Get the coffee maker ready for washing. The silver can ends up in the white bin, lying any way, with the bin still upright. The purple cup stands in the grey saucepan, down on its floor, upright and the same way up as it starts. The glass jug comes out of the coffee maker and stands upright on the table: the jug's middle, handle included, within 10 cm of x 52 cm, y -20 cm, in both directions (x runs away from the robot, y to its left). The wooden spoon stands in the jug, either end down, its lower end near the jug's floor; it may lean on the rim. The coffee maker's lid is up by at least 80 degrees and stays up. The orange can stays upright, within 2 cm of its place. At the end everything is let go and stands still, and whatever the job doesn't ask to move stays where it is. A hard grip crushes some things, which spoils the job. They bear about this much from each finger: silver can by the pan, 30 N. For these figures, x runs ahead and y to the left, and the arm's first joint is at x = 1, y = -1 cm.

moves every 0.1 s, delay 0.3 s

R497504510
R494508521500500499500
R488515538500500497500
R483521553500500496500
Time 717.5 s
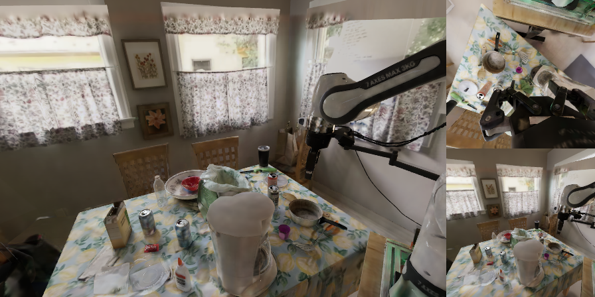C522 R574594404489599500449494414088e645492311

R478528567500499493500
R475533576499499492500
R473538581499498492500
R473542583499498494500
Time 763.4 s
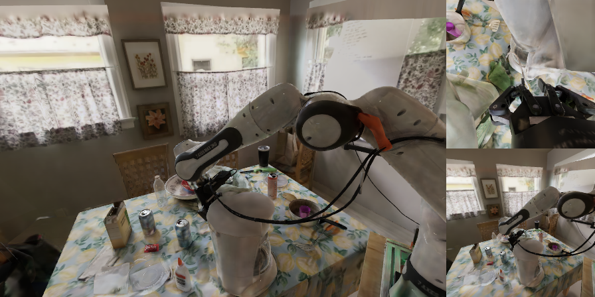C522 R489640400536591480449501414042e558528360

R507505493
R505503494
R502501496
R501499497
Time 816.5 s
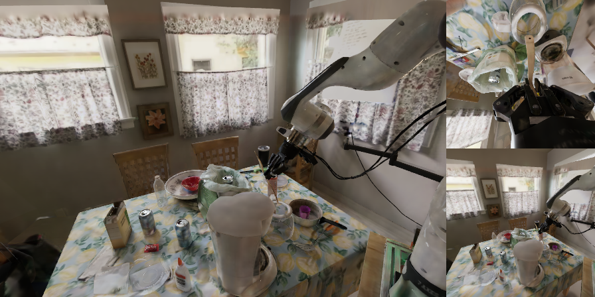C522 R539606427438578494507498400022e616488341

hold
hold
hold
hold
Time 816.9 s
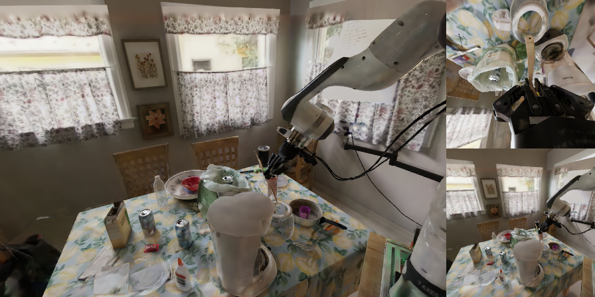C522 R539606427437577495507499400022e616488341

R500498500
R500498500
R501498500
R501498500
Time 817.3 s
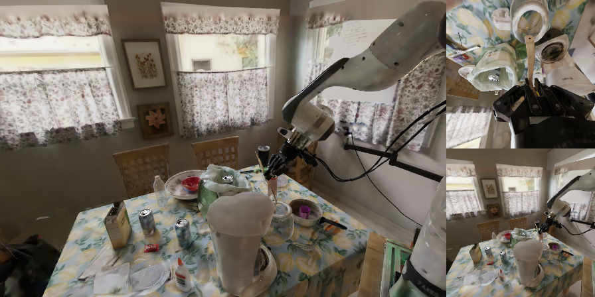C522 R539606427436577495508500400022e616488341

R501498499
hold
hold
hold
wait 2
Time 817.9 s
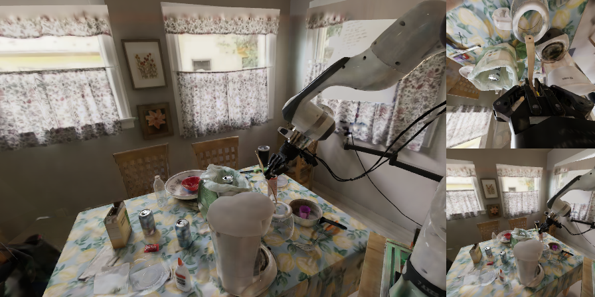C522 R539605427436576495508500400022e616488341

hold
R503511501500500499490
R507522501500501498490
R510536502500501497490
R512547503500500496490
R511547504499500496490
R510550506499500496490
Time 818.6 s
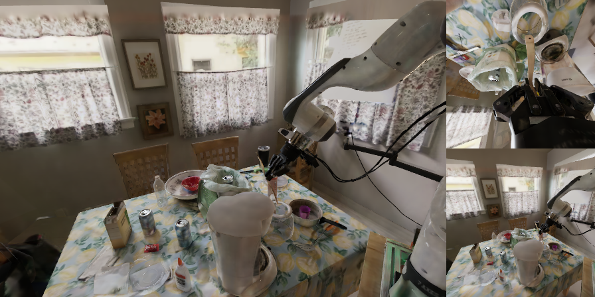C522 R540607426436577496507500400022e616488341

R510551507500500496490
R508548507500499496490
R509548508500499496490
R508546509500499497490
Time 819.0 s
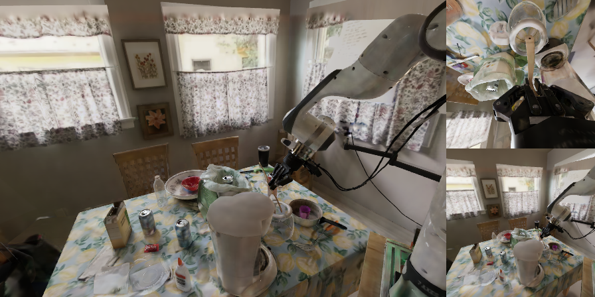C522 R544619426438579496506499400022e612489346

R507542511
R504534511
R504529512
R503525512501500499490
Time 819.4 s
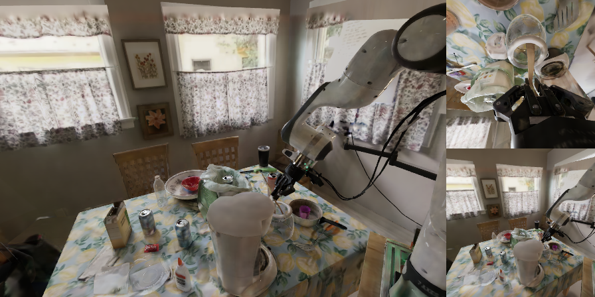C522 R548631425441581495507499400022e607492353

R503522511
R502520510
R501518510
R500515510
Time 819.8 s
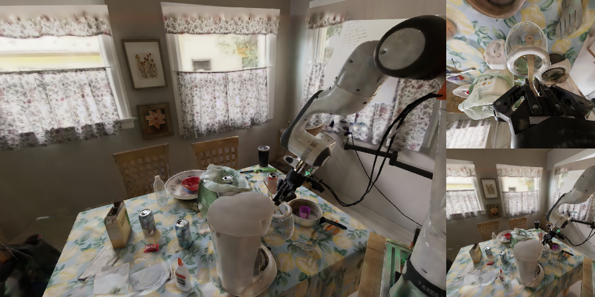C522 R550639425442581495507499400022e604495358

R500514510500500499490
R500515509
R500515509
R500514508
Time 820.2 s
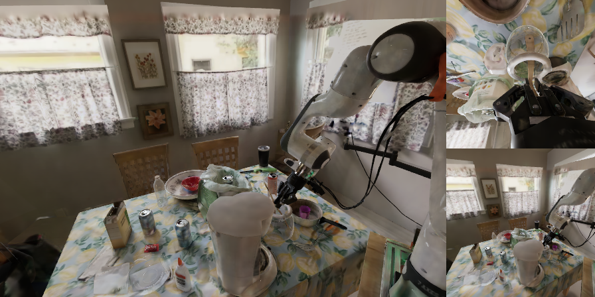C522 R551642426442582495507499400022e602496360

R499512508
R499510509
R498508509
R498507509
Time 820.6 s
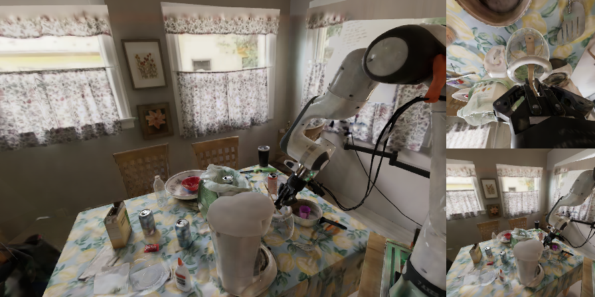C522 R551644426443582495507499400022e601497362

R498506508
R498506508
R498506506
R498505504
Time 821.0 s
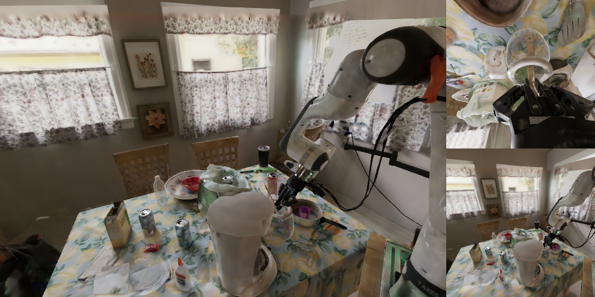C522 R552645426443582495507499400022e601497362

R497503501
R498501500
R498499499
R500499499
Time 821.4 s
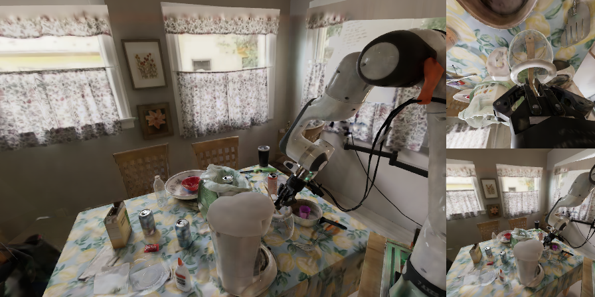C522 R552646428443582496507499400022e600498364

R500499499
hold
R500499499
R500499498
R500499498
R500499498
R500499498
R500499498
R500499498
R500499499
R501499499
R501499499
R501499499
R501499499500500500515
R501499499500500500515
R501499499500500500515
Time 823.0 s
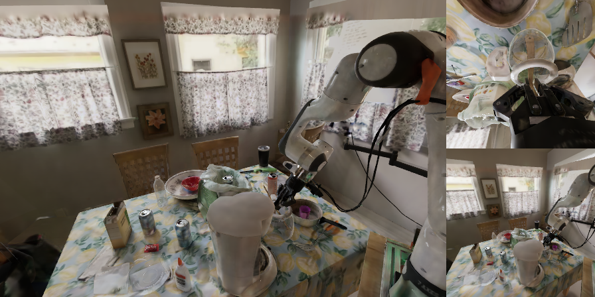C522 R551647428443582496507499400022e600499365

R500498499500500500508
hold
R500498500
hold
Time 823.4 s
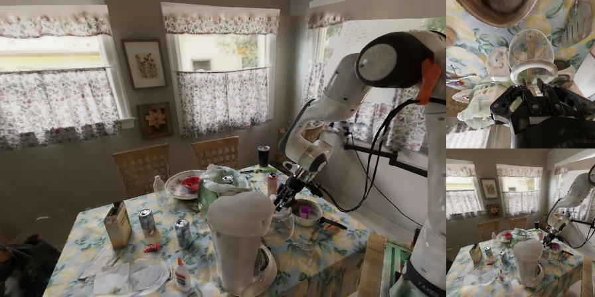C522 R551647428443582495507499400037e600499365

hold
hold
hold
hold
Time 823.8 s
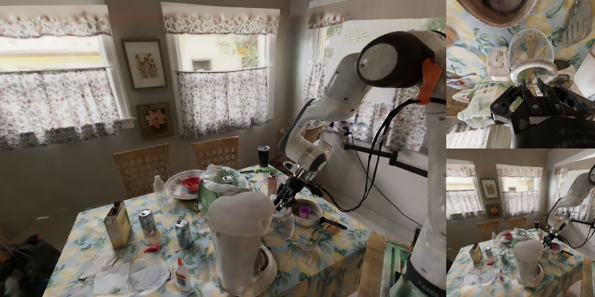C522 R551647428443582496507499400037e600499364

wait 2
R507490500
R514480501
R525464501500498501500
R533450501499498503500
R530442489497494510500
R525439477496490516500
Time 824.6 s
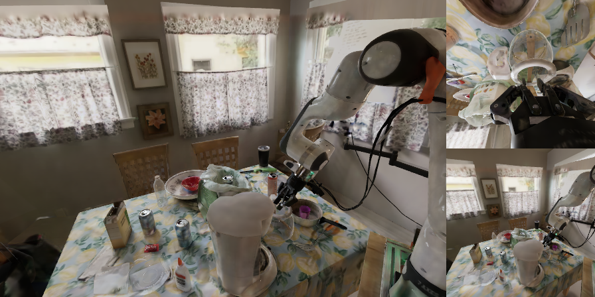C522 R553644428443582496508500400037e602497363

R509445455494486521500
R496453440493482523500
R481468434493480522500
R471482435494480520500
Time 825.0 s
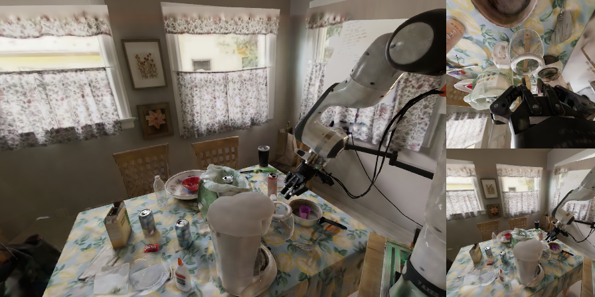C522 R560629426435575489515499401037e611492355

R468493448495482517500
R466500459496485514500
R469505474497489511500
R472509484497491508500
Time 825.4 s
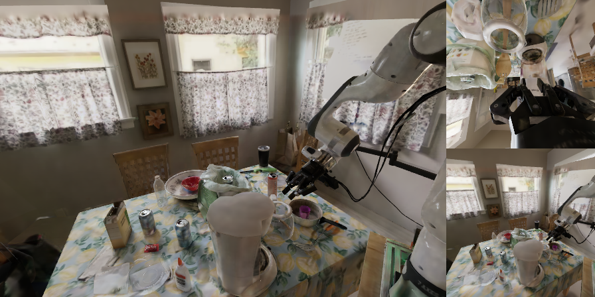C522 R555617407422556470534497406037e617490349

R481510494498494505500
R488509503499497502500
R492508508
R494507509
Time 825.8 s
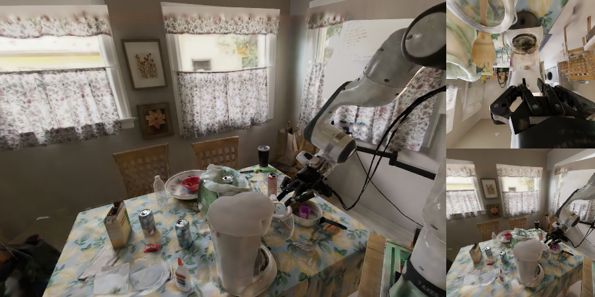C522 R547616396420545459545499411037e615490351

R495506508
R495506507
R495506506
R496506504
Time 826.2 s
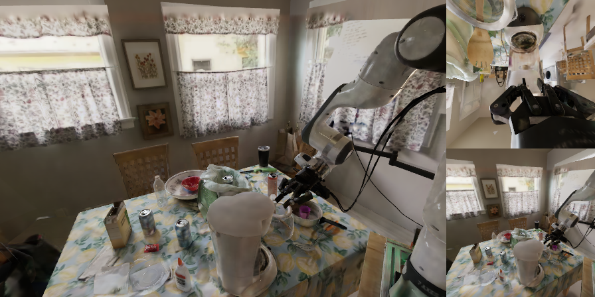C522 R546616396420543458547499412037e613491353

R498504502
R500502501
hold
R501498500
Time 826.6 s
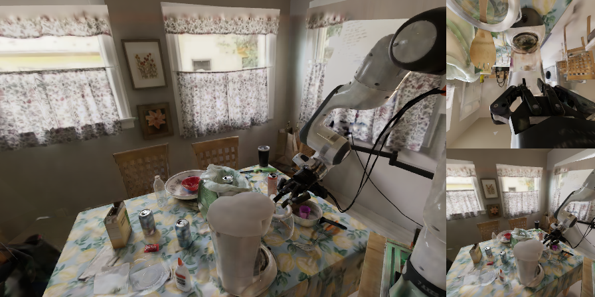C522 R544618397421544457547499412037e612492355

R501497499
R501498499
R501498499
R501498499
R501498499
R501498499
R501498499
R501498499
R501498499
R501498499
R501499499
hold
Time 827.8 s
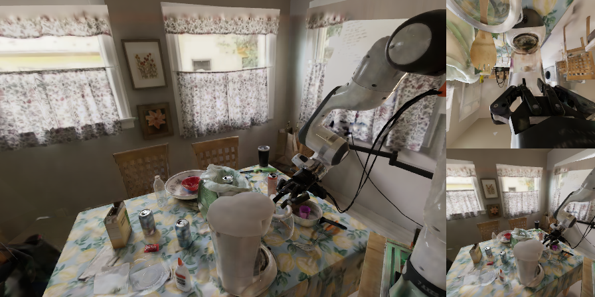C522 R544618397421544457547499412037e611492356

hold
hold
hold
hold
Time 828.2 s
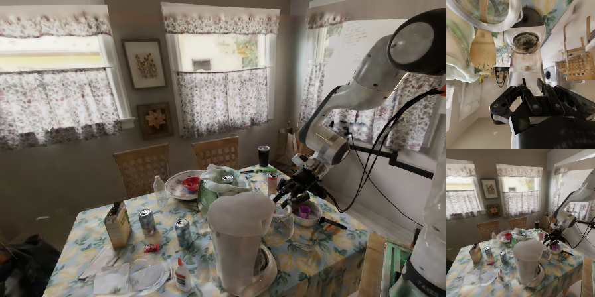C522 R544618397421543457547499412037e611492355

hold
R494501497500500500463
R487501493500500500463
R481501489500500500467
R476501486500499500476
R475501485500499499486
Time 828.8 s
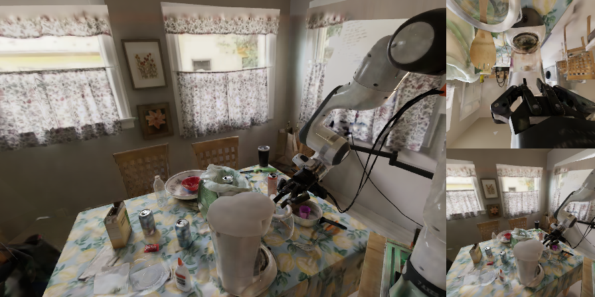C522 R544618397420543458547499412028e611492355

R475501486501499499495
R480495489
R484489492
R490483496
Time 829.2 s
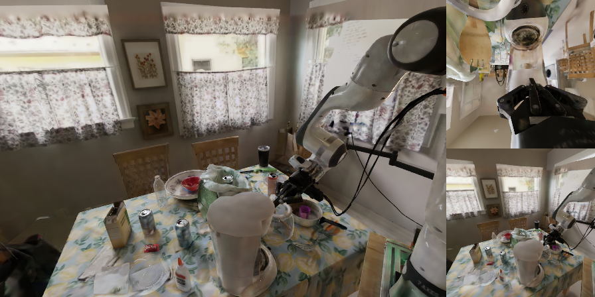C522 R538617394420541457547499412000e611492354

R494479498500501497500
R495478498500501497500
R496478496500501497500
R494478493500500497500
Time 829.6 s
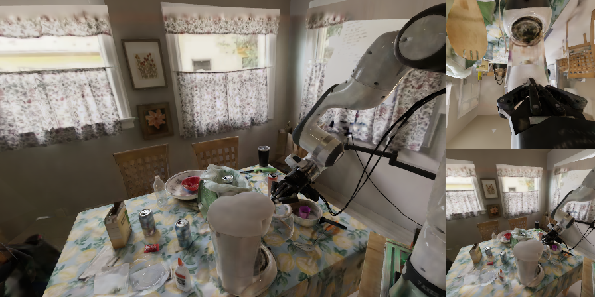C522 R534614392420541456548500412000e611491352

R492478491500499497500
R491476489499498496500
R490473489499497496500
R488463487500496496500
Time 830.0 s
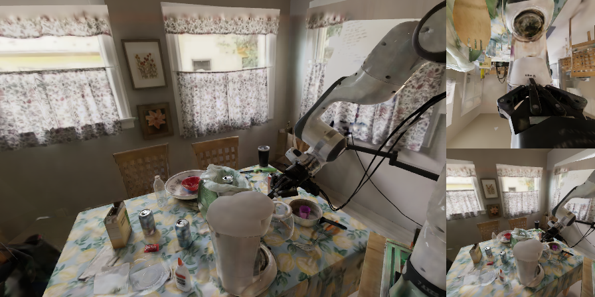C522 R533607393418540459545501411000e614489346

R487454487500495496500
R484446486500495496500
R480440484500496497500
R474440481500496497500
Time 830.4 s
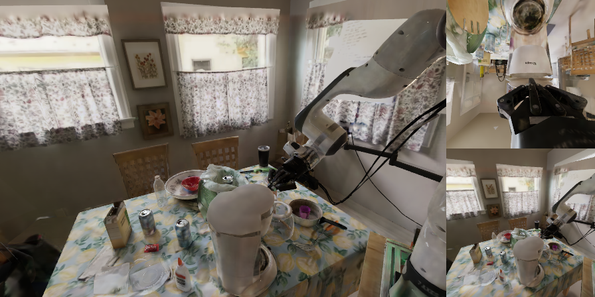C522 R531599391419540458546500411000e618488340

R469443478499496497500
R463450475499495496500
R458456473499496496500
R456467474500496496500
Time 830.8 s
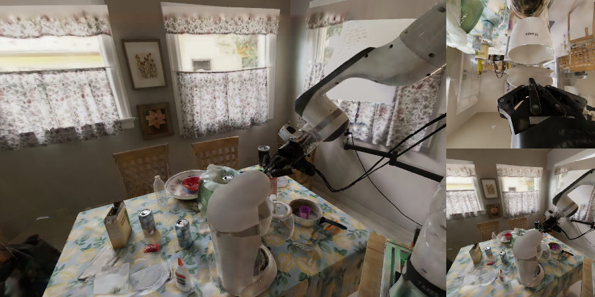C522 R525582387420541456548501412000e624487330

R454476476500498497500
R458483481
R457490481
R455494481
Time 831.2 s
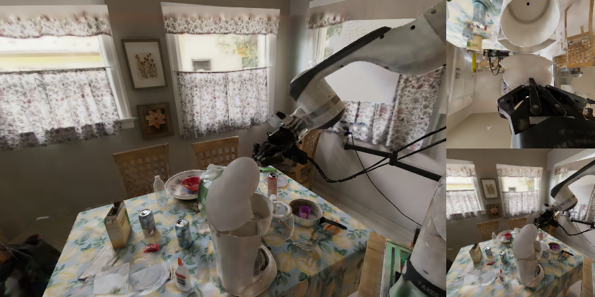C522 R514569379422542452553500415000e628487323

R456496481
R453500480
R454504481
R456507483
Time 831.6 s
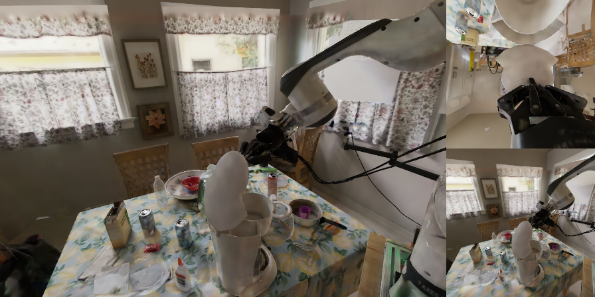C522 R504565372423542452553501415000e627487323

R464507489
R467507492
R470506494
R471506494
